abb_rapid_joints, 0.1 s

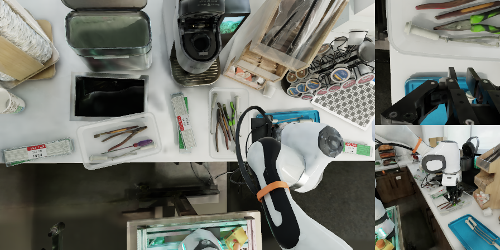R joints -4 -4 -18 -139 2 140 64, 462 -187 106, 8 1 -100, 100 2 8, 21. Camera 447 205 891, 6 -16 -98, -2 -99 16
MoveAbsJ [-4.4,-4.1,-18.5,-139.0,2.0,140.5,63.9], vmax, fine, tool0;
g_MoveTo 20.9;

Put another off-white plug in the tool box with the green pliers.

MoveAbsJ [-6.5,1.1,-21.3,-135.3,7.7,143.9,55.6], vmax, fine, tool0;
g_MoveTo 21.4;
